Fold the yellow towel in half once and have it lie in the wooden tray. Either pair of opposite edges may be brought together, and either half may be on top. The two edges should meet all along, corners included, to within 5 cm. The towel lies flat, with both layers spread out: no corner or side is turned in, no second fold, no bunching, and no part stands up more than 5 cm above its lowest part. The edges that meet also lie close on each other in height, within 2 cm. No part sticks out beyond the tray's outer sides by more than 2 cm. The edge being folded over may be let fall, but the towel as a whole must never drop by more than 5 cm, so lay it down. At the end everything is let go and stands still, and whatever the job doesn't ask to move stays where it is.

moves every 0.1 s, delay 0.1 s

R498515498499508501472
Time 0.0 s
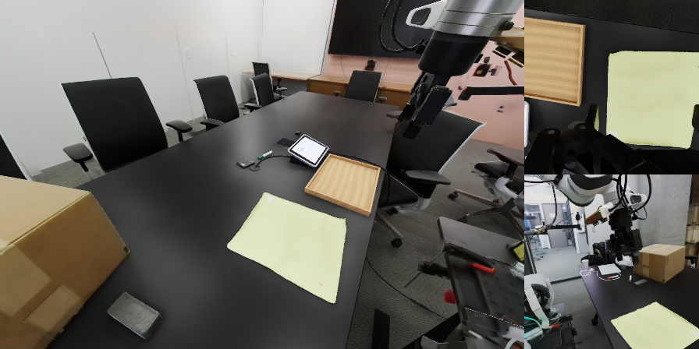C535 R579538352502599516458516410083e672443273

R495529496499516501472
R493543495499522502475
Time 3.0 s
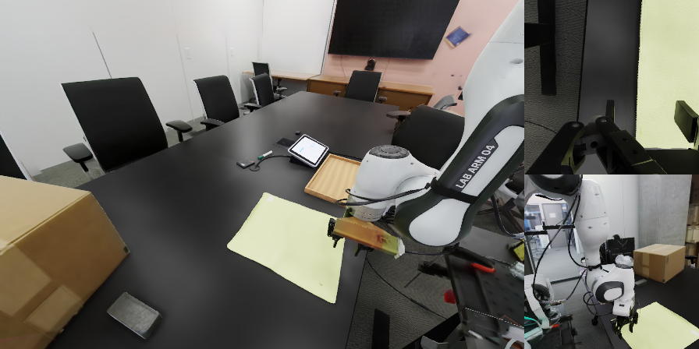C535 R566633340501600498409502542055e611469315

R495514505
R496512505
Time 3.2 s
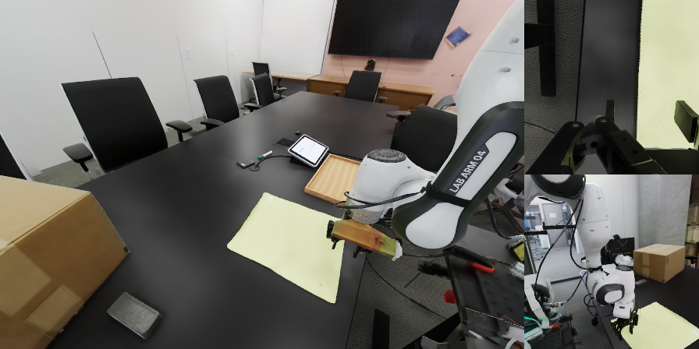C535 R566635340501600498409502542055e610470316

R496512505
R496512505
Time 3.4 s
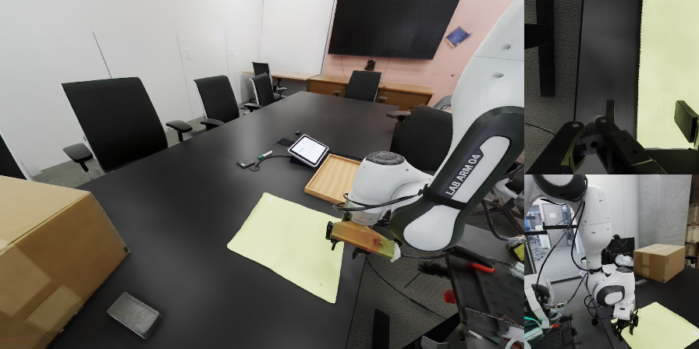C535 R566636340501600498409502542055e609472316

R496509505
R497506504
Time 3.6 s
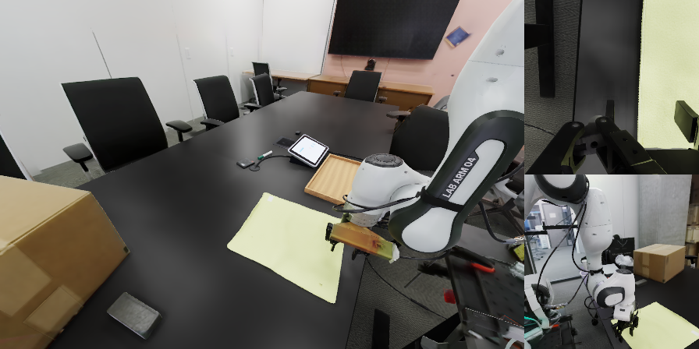C535 R566638341501600498409502542055e608473317

R497503504
R497502504
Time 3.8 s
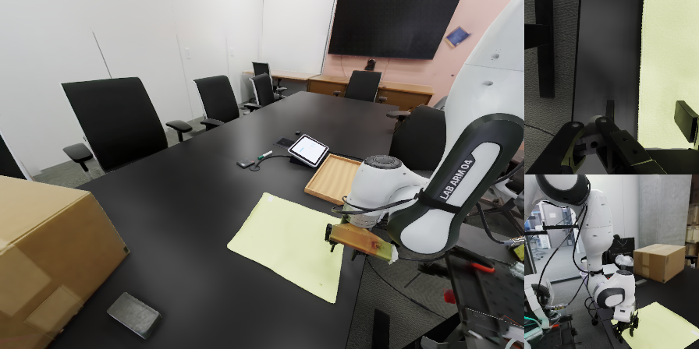C535 R566639341501600498410502543055e607474317

R497501504
R497501505
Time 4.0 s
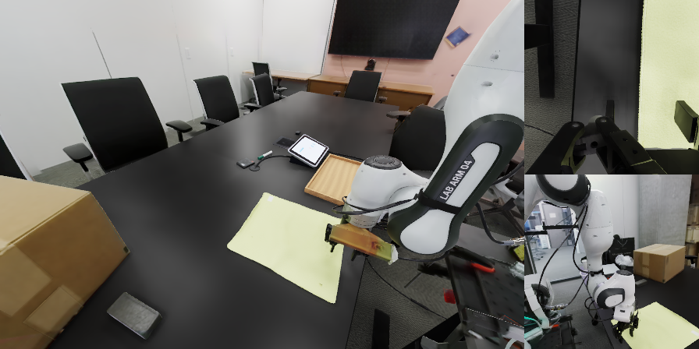C535 R566639341501600498410501543055e607474317

R498501504
R498501502
